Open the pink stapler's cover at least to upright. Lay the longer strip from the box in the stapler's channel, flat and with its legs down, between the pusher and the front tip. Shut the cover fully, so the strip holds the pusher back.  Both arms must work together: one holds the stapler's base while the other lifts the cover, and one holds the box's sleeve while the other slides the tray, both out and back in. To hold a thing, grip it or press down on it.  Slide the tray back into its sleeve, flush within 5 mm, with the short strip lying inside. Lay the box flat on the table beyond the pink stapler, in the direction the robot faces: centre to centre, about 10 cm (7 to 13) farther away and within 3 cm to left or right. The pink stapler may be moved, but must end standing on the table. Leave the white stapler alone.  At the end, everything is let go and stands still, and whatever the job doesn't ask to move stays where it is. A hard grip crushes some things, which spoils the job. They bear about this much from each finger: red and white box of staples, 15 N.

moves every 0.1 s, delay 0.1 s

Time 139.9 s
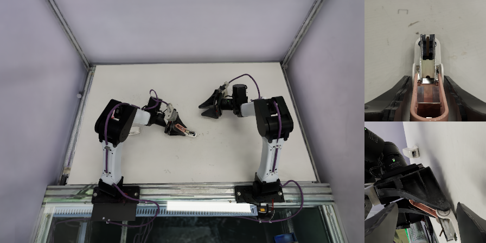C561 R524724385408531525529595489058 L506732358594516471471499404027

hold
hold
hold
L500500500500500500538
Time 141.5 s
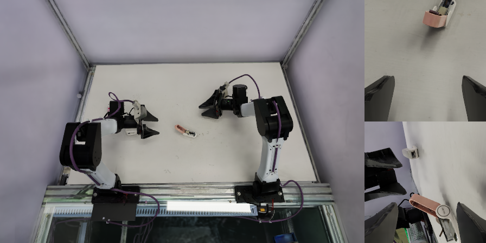C561 R524724385408531525529595489058 L471717361596522518519499402064

L424489533498439504500
L421492530497438503500
L418493529498437503500
L415500527497436503500
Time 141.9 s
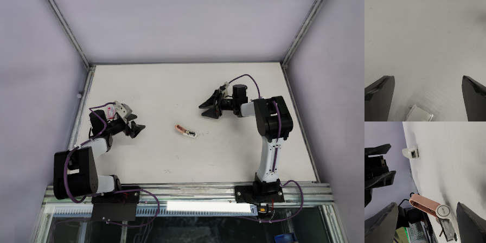C561 R524724385408531525529595489058 L450715367570528565568499427064

L411508524497435502500
L410518521497436502500
L409524519498437502500
L423520516500447502500
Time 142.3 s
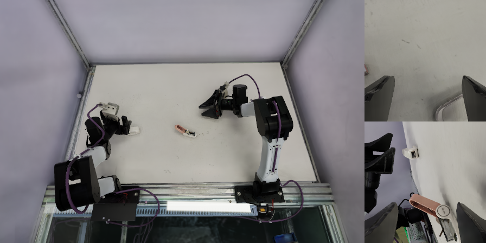C561 R524724385408531525529595489058 L429720371525536590597499474064

L436510513503457502500
L456494511507471503500
L471485511508481503500
L481484509508488502500
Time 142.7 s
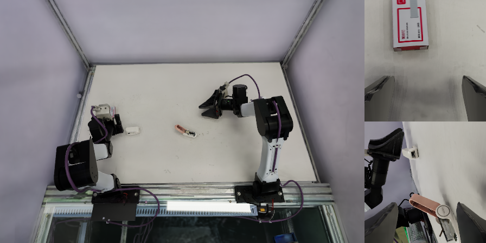C561 R524724385408531525529595489058 L414728373491542590600500510064

L487486508506492502500
L489487508506494501500
L491488507506495501500
L493489507505496501500
